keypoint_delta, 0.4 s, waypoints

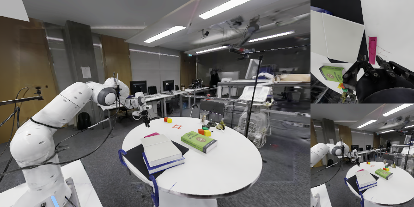R -98 455 1052, 19 98 -9, -53 18 83, 40. Camera 587, -1 21 98, 100 5 0

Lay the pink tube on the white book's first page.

R538513502485514551477492538
